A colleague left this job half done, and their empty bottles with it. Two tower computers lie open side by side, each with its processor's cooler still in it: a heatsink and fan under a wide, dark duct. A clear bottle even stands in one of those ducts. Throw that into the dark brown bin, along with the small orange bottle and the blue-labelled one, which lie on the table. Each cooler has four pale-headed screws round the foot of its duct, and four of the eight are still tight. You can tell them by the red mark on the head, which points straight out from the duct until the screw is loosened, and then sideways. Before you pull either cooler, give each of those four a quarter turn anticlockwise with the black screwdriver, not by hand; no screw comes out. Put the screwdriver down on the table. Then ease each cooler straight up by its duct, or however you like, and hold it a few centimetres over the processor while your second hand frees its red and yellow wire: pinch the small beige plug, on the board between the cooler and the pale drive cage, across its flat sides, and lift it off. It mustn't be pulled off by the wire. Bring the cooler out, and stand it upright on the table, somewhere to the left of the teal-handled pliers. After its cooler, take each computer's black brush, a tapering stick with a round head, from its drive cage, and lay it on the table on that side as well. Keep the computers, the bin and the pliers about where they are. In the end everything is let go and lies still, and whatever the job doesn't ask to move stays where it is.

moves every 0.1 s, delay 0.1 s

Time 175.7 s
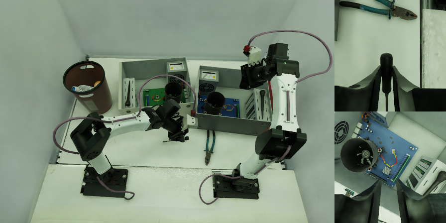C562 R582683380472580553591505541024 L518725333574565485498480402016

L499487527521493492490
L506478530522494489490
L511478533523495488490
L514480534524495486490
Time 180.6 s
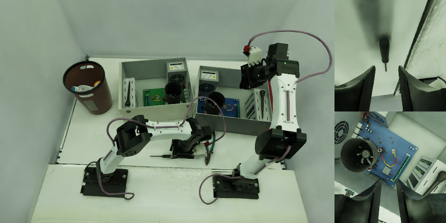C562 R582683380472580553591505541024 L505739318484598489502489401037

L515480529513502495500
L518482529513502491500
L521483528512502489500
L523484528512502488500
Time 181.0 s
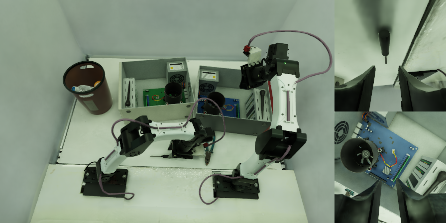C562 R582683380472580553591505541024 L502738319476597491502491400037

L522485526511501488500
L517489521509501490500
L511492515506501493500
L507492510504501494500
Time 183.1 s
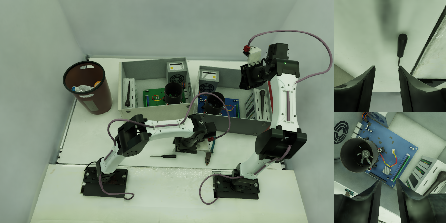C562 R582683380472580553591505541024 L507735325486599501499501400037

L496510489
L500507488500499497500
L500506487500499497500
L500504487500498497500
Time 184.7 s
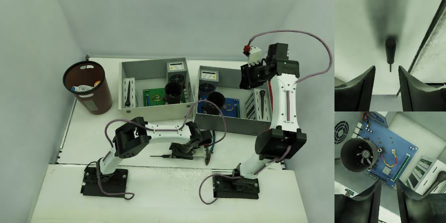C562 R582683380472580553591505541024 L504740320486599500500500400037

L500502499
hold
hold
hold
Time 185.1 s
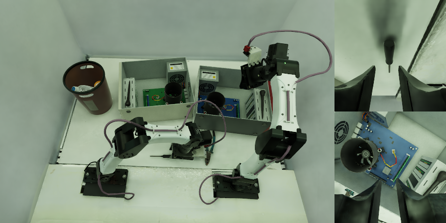C562 R582683380472580553591505541024 L505740319487599500501500400037

L499505499
L499508498
L498514498
L499519498
L500522499
L501523499
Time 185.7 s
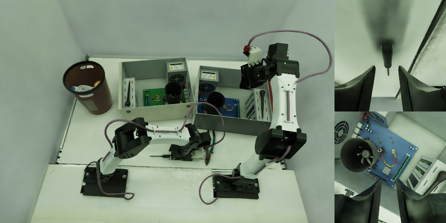C562 R582683380472580553591505541024 L504743318487599500501500400037

L502520500
L501519500
L500516500
L499514500499500503500
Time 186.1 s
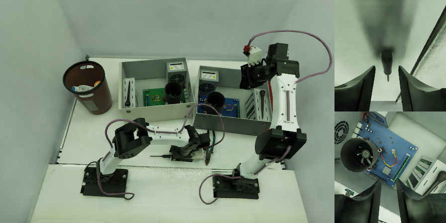C562 R582683380472580553591505541024 L505746319490599501501501400037

L497513500499500504500
L497513499499500504500
L497512499499500504484
L497512499499500504484
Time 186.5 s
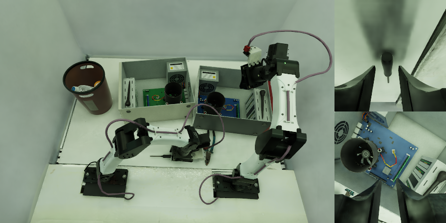C562 R582683380472580553591505541024 L505747319490599501501501400035

L497510500499500504489
L499506500
hold
hold
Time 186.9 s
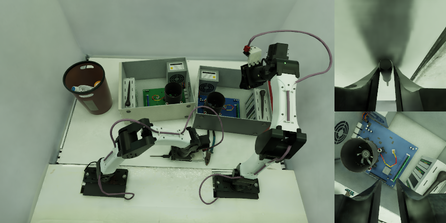C562 R582683380472580553591505541024 L504750318486599500501500400021

L501499501500500500478
L501499501500500500478
L502499501500500500483
L502499501501500500483
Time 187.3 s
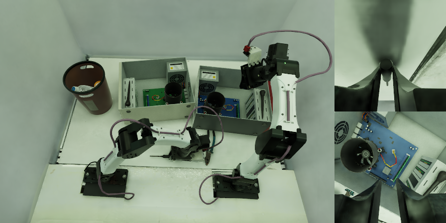C562 R582683380472580553591505541024 L504750318486599500501500400017

L501499501501500500483
L500496501
L500492501
L500487501
L499481500
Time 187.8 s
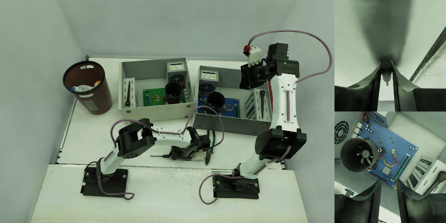C562 R582683380472580553591505541024 L504749318486599500501500400017

L498480500
L496479499
L497482499
L497484500
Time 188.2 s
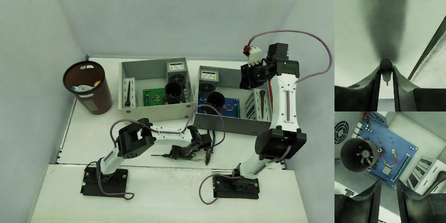C562 R582683380472580553591505541024 L505747318485599499501500400017

L498486500
L498487500
L499487500
L499487500
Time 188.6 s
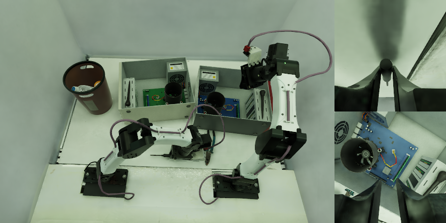C562 R582683380472580553591505541024 L504747318484599499501499400017

L499488500
L501489500
L502491500
L501496500
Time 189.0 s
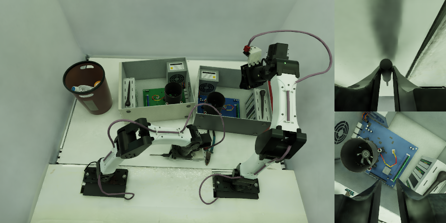C562 R582683380472580553591505541024 L504744318485599499501500400017

hold
L499502501
L499502501
L500502501
L499502501
L500502501
L500502501
L499502501
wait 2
L501497501500501497490
L502492502500501494490
L505481503499502487490
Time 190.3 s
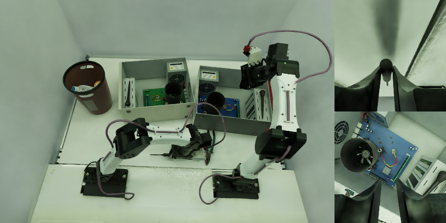C562 R582683380472580553591505541024 L504743318486599500501500400017

L508470504499502480490
L512461506499503474490
L516458508498504471490
L519461509497505470490
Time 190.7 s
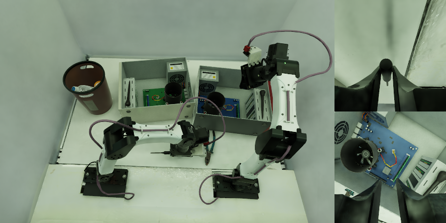C562 R582683380472580553591505541024 L505733319503600502500502400017

L521465508497506471490
L523466508497506470490
L525465508497506470490
L526463508497506468490
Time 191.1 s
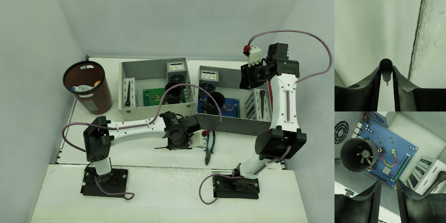C562 R582683380472580553591505541024 L509720322529596501499501400017

L528460508498507467490
L528459508498507467490
L529457508499508466490
L530456508499508466490
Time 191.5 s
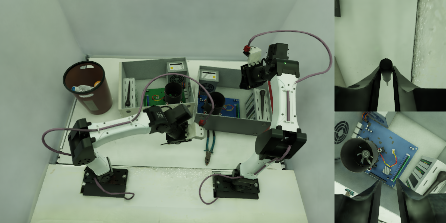C562 R582683380472580553591505541024 L513709325553585499498500400017

L530455508500508466490
L531452509500508465490
L532448510501508464490
L533441516501508464490
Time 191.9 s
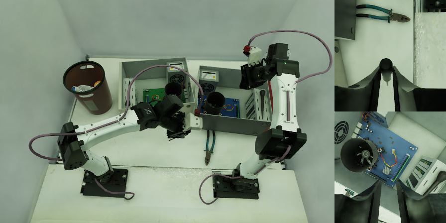C562 R582683380472580553591505541024 L517697328574568497496500400017

L534434520501508463490
L536425525501508463490
L537416529501508462490
L532429521502508469490
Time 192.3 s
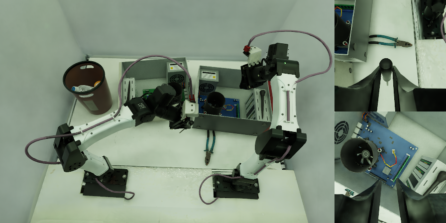C562 R582683380472580553591505541024 L523683335589545495494500400017

L531437522503508472490
L529446522502507475490
L529455530502506478490
L528462535502505481490
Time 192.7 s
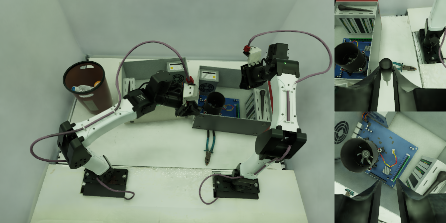C562 R582683380472580553591505541024 L530668342597524493492501400017

L525475535503505486490
L523486534503505490490
L521492534504505492490
L520496534504504493490
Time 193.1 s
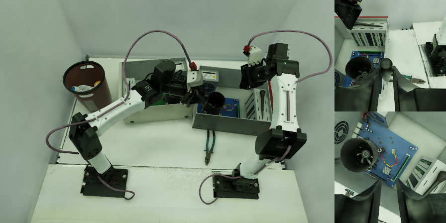C562 R582683380472580553591505541024 L536664353598516492492501400017

L519498533504504493490
L518500531505504494490
L514504523505504494490
L511507517505504494490
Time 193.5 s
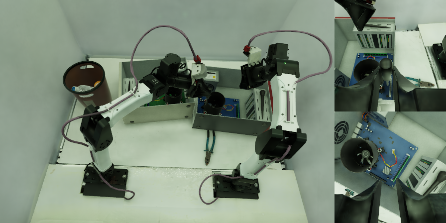C562 R582683380472580553591505541024 L541667362599515491491500400017

L507511510505504494490
L505515508505503494490
L504524507504503495490
L504530507503503496490
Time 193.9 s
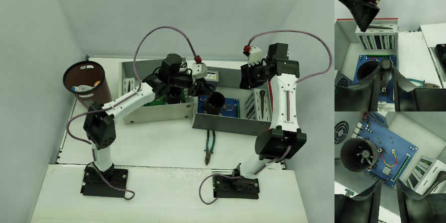C562 R582683380472580553591505541024 L542669364599513491490502400017

L505529507504503496490
L506529508504503496490
L507533509504502496490
L507533509504502496490
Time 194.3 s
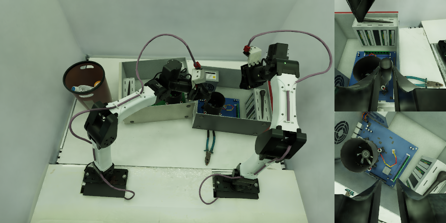C562 R582683380472580553591505541024 L543678365599513491490501400017

L507528508504502496490
L506523508504502495490
L506518508505502495490
L505517507505502495490
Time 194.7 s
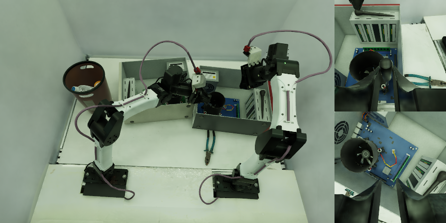C562 R582683380472580553591505541024 L544686366599513491490501400017

L505516506504502496490
L504517505503502497490
L503514505503502497490
L503514504503502497490
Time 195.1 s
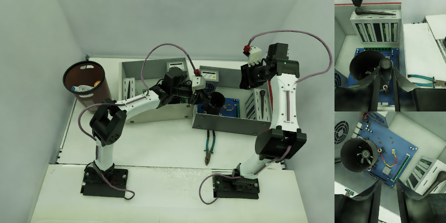C562 R582683380472580553591505541024 L545688367599512491490502400017

L503515504503502497490
L503516504503502497490
L502515504502502498490
L502513503502502498490
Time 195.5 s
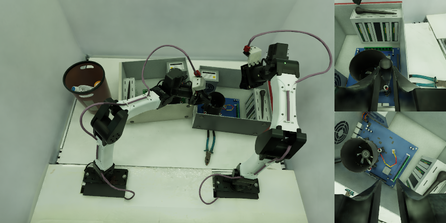C562 R582683380472580553591505541024 L545690367599512491490503401017

L502510503503502497490
L501509503503502497490
L501509503503502497490
L501510502502502498490
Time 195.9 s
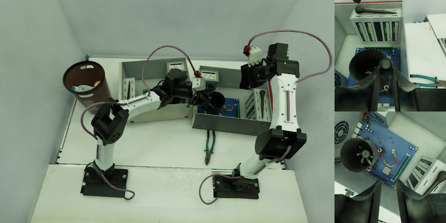C562 R582683380472580553591505541024 L546691367599511491490503401017

L501509502502502498490
L500504502502502498490
L500498501502501498490
L500494501
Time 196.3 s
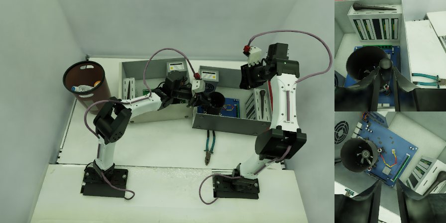C562 R582683380472580553591505541024 L546694368599511489489503401017

L500495500
L500497499
L500498499
L500498500
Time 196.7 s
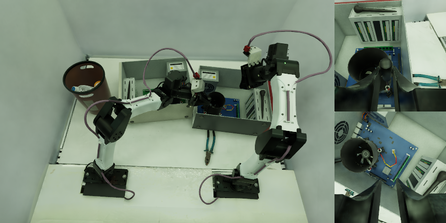C562 R582683380472580553591505541024 L546694368599510489489505401017

L500498500
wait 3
L499501500
L498504501
L497506501
L497508501
L498510501
L499507501
L499505501
L499504502
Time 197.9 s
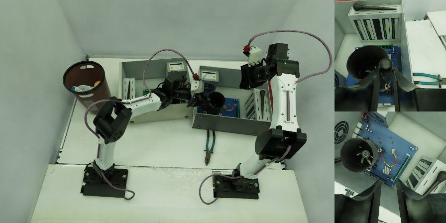C562 R582683380472580553591505541024 L545695368599510489489505401017

L499505501
L499505501
L499505501
L500504501
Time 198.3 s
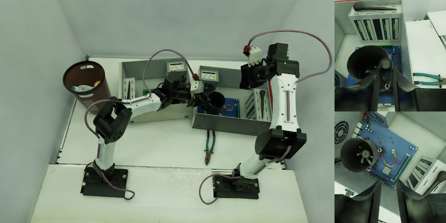C562 R582683380472580553591505541024 L545695368599510489489505401017

L500503501
L500503501
L500503500
L500504500
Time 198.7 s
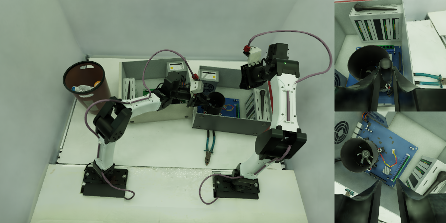C562 R582683380472580553591505541024 L545695368599509489489505401017

L500504500
L500503500
hold
hold
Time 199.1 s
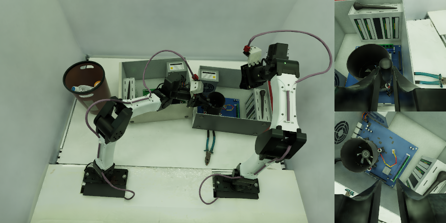C562 R582683380472580553591505541024 L545696368599510489489505401017

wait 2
L500503500
L500505500
L500507500
L500507501
L501506501
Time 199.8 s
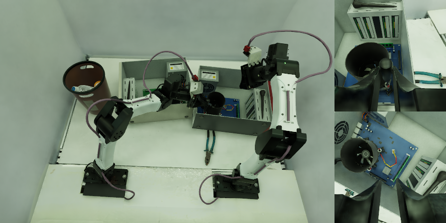C562 R582683380472580553591505541024 L545698368599510489489504401017

L501504501
L500507500
L499509500499500502490
L499508500
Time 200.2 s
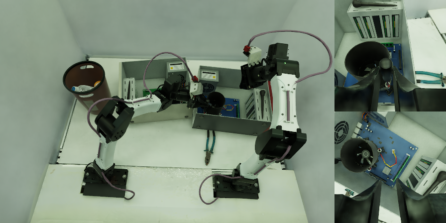C562 R582683380472580553591505541024 L545699368599510489489505401017

L500507500498500502490
L500507500497500502490
L499507500497500502490
L499506500497500502490
